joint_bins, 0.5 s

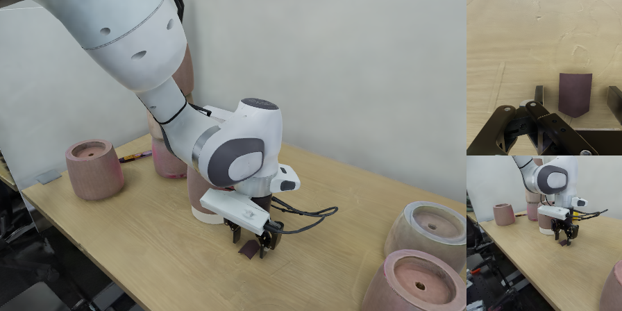R joints -6 17 -7 -134 3 148 -15, 488 -113 14, -7 0 -100, 0 100 0, 68. Camera 76 -368 556, 69 50 -52, 59 -81 0

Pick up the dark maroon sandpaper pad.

128 132 128 128 130 131 128 126
